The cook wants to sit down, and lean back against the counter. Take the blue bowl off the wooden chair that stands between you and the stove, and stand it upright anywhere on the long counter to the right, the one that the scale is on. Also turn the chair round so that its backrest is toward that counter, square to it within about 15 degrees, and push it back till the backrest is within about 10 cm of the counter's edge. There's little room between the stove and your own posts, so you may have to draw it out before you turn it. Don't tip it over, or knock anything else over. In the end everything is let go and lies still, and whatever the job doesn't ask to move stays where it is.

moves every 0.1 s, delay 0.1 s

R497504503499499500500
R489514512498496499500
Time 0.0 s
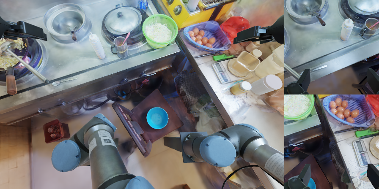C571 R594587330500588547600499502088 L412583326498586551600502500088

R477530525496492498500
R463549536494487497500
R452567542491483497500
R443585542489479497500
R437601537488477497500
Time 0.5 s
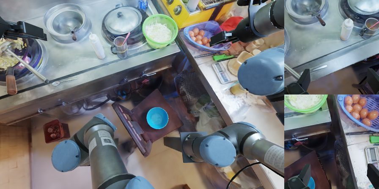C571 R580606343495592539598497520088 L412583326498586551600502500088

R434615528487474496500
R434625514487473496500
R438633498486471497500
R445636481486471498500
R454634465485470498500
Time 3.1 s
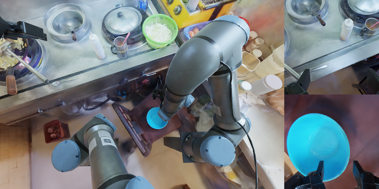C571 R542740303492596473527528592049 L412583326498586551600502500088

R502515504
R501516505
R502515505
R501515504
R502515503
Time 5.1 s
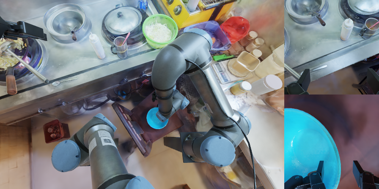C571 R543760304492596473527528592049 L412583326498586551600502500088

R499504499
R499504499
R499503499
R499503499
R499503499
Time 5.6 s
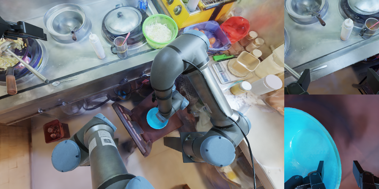C571 R543761304492596473527528592049 L412583326498586551600502500088

R499503499
R499502500
R499502500
R499503500
R499503499
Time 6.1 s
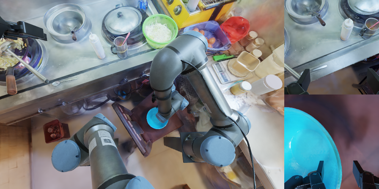C571 R543762304492596473527528592049 L412583326498586551600502500088

R499503499
R499503499
R500503499
R500502500
hold
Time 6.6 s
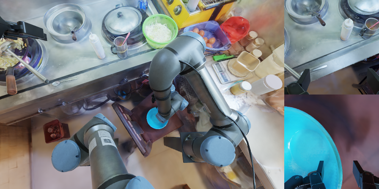C571 R543764303492596473527528592049 L412583326498586551600502500088

hold
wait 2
R500500500500500500460
R500500500500500500460
R500500500500500500460
R500500500500500500470
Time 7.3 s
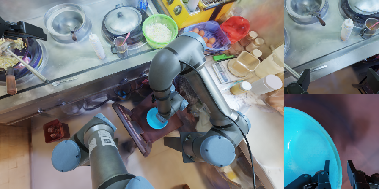C571 R543764303492596473527528592023 L412583326498586551600502500088

R500500500500500500485
R500500500500500500495
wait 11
R500495500
R500490500
R500486500
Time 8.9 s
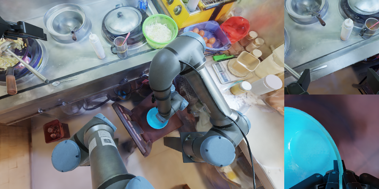C571 R543763303492596473527528592004 L412583326498586551600502500088

R499485500
R499485500
R500485500
R500485500
R500485500
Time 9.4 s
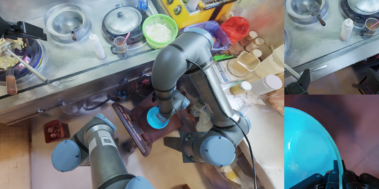C571 R543757303492596473527528592004 L412583326498586551600502500088

R499490500
R499495500
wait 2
R499498501
R498495505
R497490512500502500497
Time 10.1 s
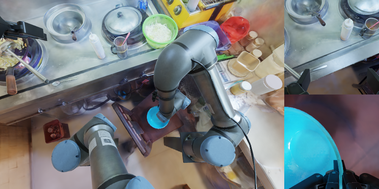C571 R543754303493596473528528592004 L412583326498586551600502500088

R494483520500503500497
R493477526501504500497
R493470531501505501497
R495463535501506501497
R496454538500507500497
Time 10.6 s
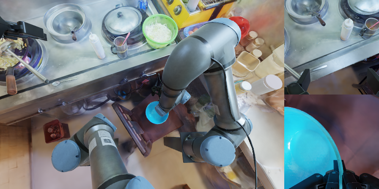C571 R541745313491596474532528590004 L412583326498586551600502500088

R498446540500507500497
R502438540500508500497
R508430539501509501497
R512422536501509500497
R518416531500510500497
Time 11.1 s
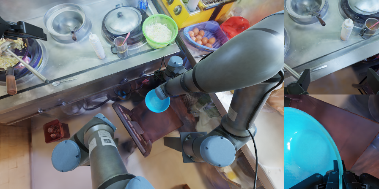C571 R542719329488596475543528586004 L412583326498586551600502500088

R523410525500510500497
R528406517500510500497
R532403508501509500497
R535404499501509500497
R538405489501509501497
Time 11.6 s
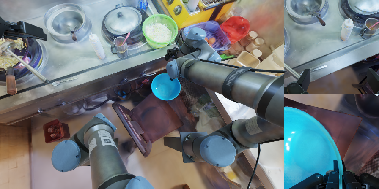C571 R553678337485596477555528578004 L412583326498586551600502500088

R539408481500509500497
R539413473500509500497
R537420467500508500497
R535428462501508500497
R531436460501507500497
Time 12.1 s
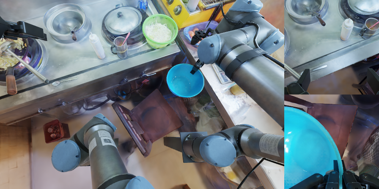C571 R572636325481596479566528570004 L412583326498586551600502500088

R527445460501506500497
R523455463500505500497
R518465468500504500497
R513475476500503500497
R508484485
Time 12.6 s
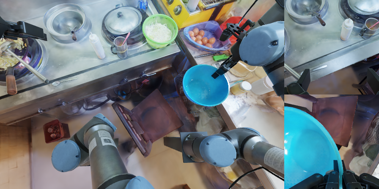C571 R581618310480596481571528565004 L412583326498586551600502500088

R504492494
R501497499
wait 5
R503501501500501500497
R512503504500503500497
R525505508501507500497
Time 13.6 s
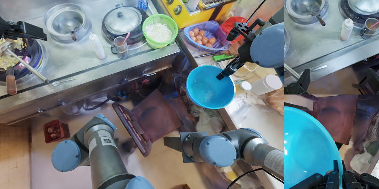C571 R584615308479596481572528563004 L412583326498586551600502500088

R540508511501510500497
R553510512501514500497
R566513509500516500497
R578515504500518500497
R588517495500519500497
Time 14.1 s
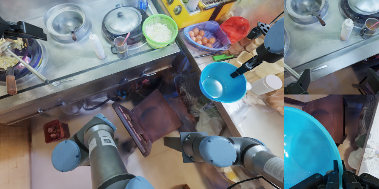C571 R605619312476596486583527549004 L412583326498586551600502500088

R595520485500521500497
R598522473500522500497
R597523461500522500497
R594523450500521500497
R587524441500520500497
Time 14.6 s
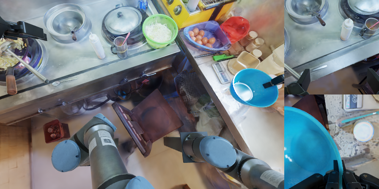C571 R647628301473596495594528520004 L412583326498586551600502500088

R578524435500519500497
R566522433500518500497
R553519435500516500497
R541517443500513500497
R529513455500509500497
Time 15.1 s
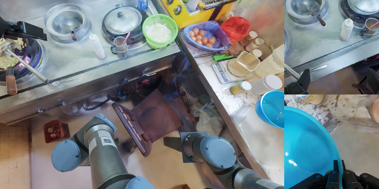C571 R680639270472596503596528491004 L412583326498586551600502500088

R517508472500505500497
R507503487
R502501497
hold
hold
